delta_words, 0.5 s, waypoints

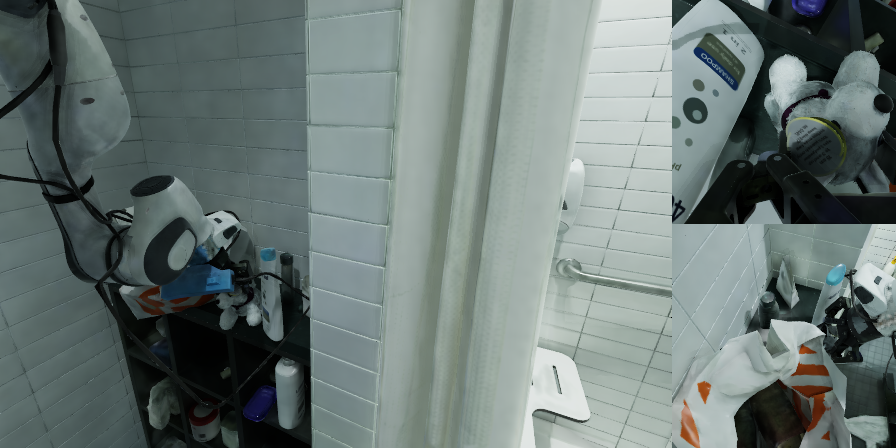R -241 407 679, 16 87 47, -99 17 3, 59. Camera 502, 0 33 94, 100 -1 0

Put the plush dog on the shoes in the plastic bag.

R left 19 up 63 near 91 tipnear 11 cw 5 tipleft 5 close 46
